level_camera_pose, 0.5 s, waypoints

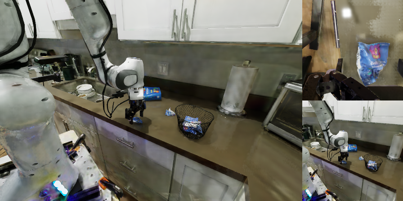R -79 425 593, 0 100 0, 56 0 83, 87. Camera 448, 1 45 89, 100 -1 0
R480606398500600500556500583087

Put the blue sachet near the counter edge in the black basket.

R480608398500600500556500583034
